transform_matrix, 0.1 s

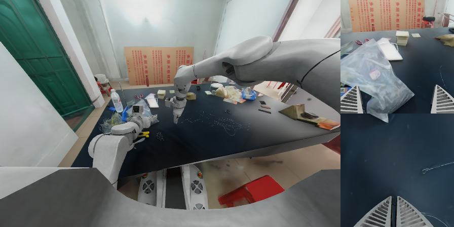R 363 -22 43, 17 6 -98, 91 -40 14, 5. L 299 182 151, 91 -2 -42, -2 -100 0, 119. Base. Camera -234 26 559, 81 0 -59, 0 -100 1
right matrix: 0.382 0.908 0.174 0.363 0.916 -0.396 0.055 -0.022 0.119 0.138 -0.983 0.043; gripper: 0.005
left matrix: 0.422 -0.020 0.906 0.299 -0.007 -1.000 -0.019 0.182 0.907 0.002 -0.422 0.151; gripper: 0.119
base: 0.000 0.000 0.000

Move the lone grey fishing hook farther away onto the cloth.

right matrix: 0.381 0.903 0.199 0.385 0.914 -0.400 0.063 -0.018 0.137 0.157 -0.978 0.041; gripper: 0.000
left matrix: 0.423 -0.021 0.906 0.299 -0.006 -1.000 -0.020 0.182 0.906 0.003 -0.423 0.151
